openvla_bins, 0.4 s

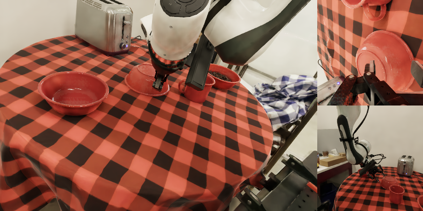R 9 -87 616, -8 21 98, -32 92 -22, 59. Camera 349, 24 -80 -55

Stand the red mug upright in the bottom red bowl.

169 118 132 75 121 137 115
